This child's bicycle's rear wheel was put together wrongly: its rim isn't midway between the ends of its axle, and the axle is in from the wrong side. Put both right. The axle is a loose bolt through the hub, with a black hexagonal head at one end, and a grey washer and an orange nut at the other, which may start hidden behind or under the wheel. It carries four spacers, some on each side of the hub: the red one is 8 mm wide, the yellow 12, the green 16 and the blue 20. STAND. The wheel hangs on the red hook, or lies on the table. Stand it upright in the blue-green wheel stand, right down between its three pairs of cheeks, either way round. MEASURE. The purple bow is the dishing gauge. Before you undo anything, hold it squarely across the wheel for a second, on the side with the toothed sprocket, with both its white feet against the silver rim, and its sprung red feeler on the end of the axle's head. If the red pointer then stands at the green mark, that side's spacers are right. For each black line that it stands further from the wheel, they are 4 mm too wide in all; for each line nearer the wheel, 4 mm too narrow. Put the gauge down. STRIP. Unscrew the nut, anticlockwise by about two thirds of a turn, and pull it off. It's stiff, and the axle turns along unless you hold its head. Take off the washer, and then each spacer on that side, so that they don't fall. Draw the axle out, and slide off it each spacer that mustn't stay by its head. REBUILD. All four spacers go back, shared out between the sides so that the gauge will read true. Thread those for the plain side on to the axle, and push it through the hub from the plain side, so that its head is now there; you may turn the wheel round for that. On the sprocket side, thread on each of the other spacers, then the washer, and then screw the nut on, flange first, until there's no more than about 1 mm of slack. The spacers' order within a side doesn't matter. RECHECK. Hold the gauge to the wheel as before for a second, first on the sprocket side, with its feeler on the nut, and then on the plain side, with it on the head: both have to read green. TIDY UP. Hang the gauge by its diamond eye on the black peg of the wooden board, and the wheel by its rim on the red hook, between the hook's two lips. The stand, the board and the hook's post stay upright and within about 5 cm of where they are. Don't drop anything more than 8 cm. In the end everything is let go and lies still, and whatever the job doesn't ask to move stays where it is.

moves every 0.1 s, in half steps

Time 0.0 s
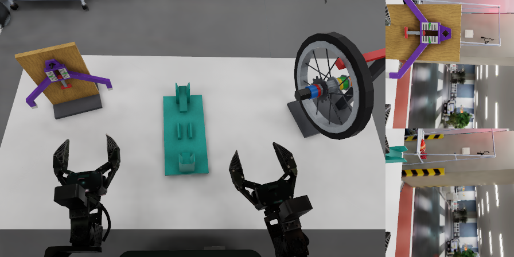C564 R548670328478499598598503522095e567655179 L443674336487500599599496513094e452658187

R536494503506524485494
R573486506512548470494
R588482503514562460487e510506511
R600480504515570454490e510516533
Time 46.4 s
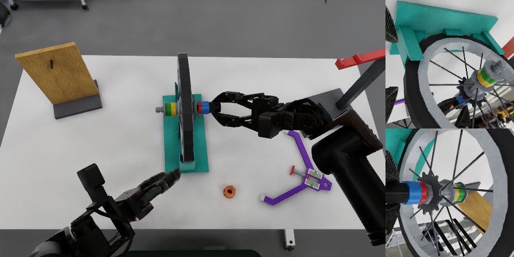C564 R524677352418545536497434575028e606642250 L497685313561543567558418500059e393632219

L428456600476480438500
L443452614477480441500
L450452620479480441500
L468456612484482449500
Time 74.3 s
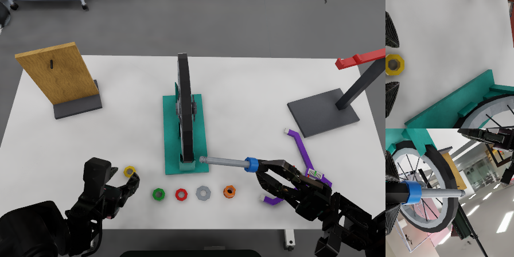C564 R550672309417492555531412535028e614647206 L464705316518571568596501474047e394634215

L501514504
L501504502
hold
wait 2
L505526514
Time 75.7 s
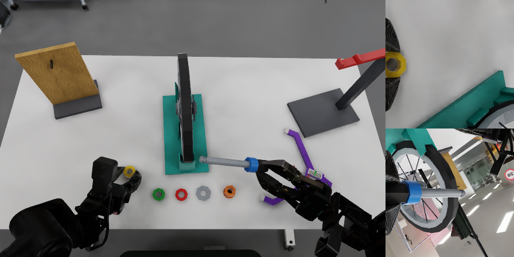C564 R550672309417492555531412535028e614647206 L465715320518571568596500474033e400640216

L502500500500500500467
hold
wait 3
L500470498
L502440499500500498490
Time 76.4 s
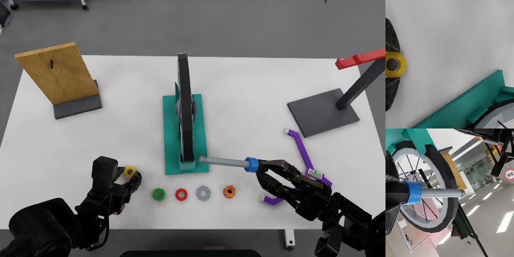C564 R550672309417492555531412535028e614647206 L465711319518571568597500474033e398639216

L534408496507506473490
L563396489509510449490
L575398479509512436490
L579398478510512433490
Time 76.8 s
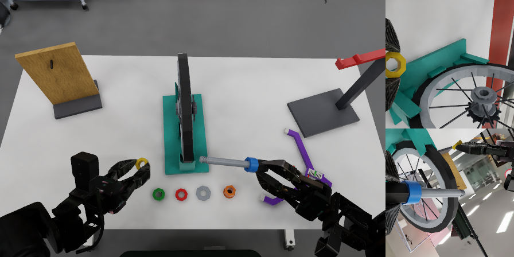C564 R550672309417492555531412535028e614647206 L479690318548554569588466465033e394632211

L580402474509512430490
L580400476509512430490
L579402478507512430490
L581402479507512428490e558560467
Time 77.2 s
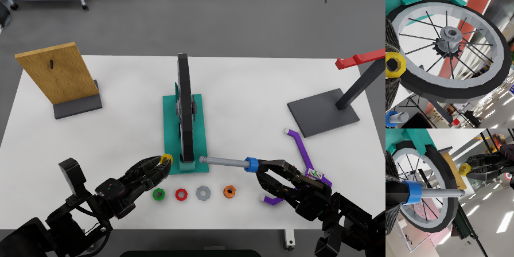C564 R550672309417492555531412535028e614647206 L495670313572522566561434456033e397635204

L582414483508510436490e570568476
L581424489508508442490
L559460496504504468490
L535496500500500490490
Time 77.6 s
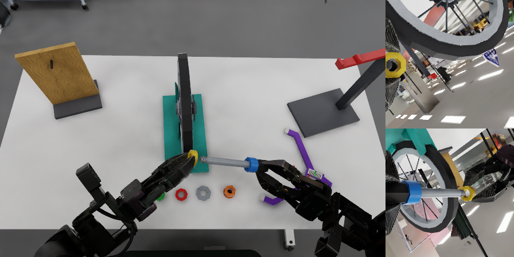C564 R550672309417492555531412535028e614647206 L510656310578491562530419449033e410647201

L514504501
L504500499
hold
hold
L498502500500498500490
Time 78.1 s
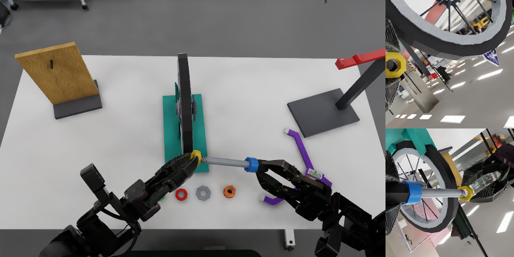C564 R550672309417492555531412535028e614647206 L512657311578490562530419449033e411648201

L499504498502494500490
L505506497
L513506497
L515506499
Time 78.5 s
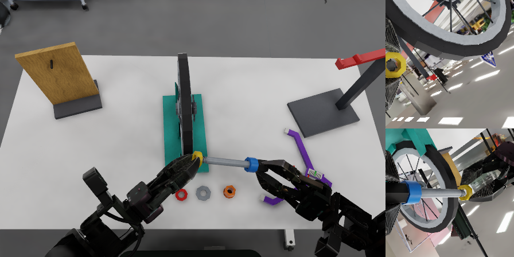C564 R550672309417492555531412535028e614647206 L513658310576490564532420449033e413649200

L514506501
L514506501
L514504501
L515506499
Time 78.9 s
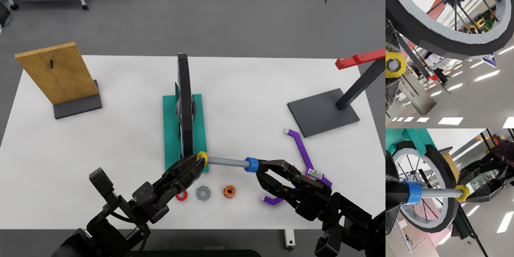C564 R550672309417492555531412535028e614647206 L515659310576490564532420449033e415651200

L515506499
L510504500
L504502501
hold
